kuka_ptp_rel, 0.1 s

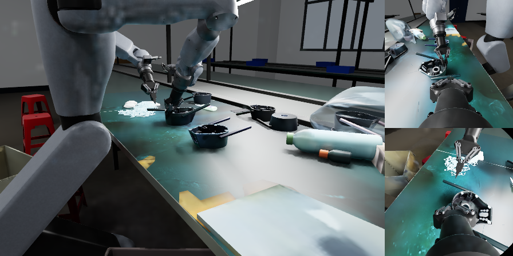R joints -150 -79 94 88 60 -23 -30, 386 188 37, -9 53 -84, 95 31 9, 8. L joints 129 14 -66 -87 -51 -23 64, 369 290 90, -7 -74 -67, -100 9 0, 0. Camera -115 -945 343, 47 84 -28, 87 -49 0

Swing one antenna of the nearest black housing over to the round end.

R: PTP_REL {A1 -0.03, A2 0.00, A3 0.01, A4 0.01, A5 -0.01, A6 0.01, A7 0.05}
R: GRIP(0.0)
L: PTP_REL {A1 -0.33, A2 -0.11, A3 -0.11, A4 -0.70, A5 0.36, A6 0.43, A7 -0.27}
